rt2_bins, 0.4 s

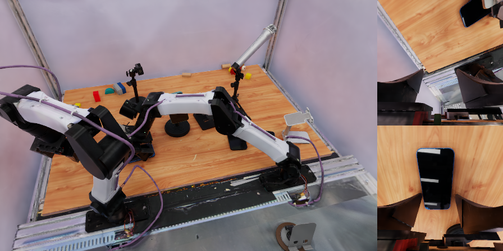R 252 204 19, -1 44 -90, 99 11 4, 84. L 156 432 171, 34 -16 -93, -43 -90 0, 85. Camera -403 163 779, 69 -16 -70, -23 -97 0

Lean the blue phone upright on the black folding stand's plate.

0 128 128 123 128 128 128 13 128 128 128 128 128 128 0
